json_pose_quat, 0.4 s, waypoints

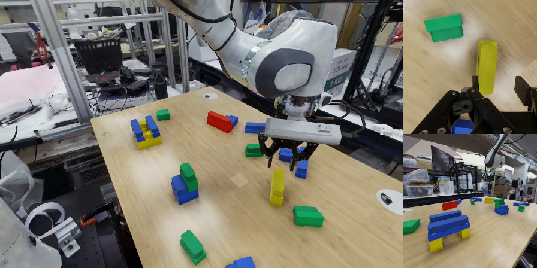R 619 -142 119, -2 1 -100, -64 76 2, 51. Camera 224 -384 508, 44 71 -56, 83 -55 -5
{"arm": {"position": [0.619, -0.142, 0.119], "rotation": [0.008, 0.343, -0.939, -0.007], "gripper": 0.051}}

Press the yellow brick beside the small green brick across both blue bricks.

{"arm": {"position": [0.624, -0.144, 0.039], "rotation": [-0.001, 0.325, -0.946, -0.002]}}
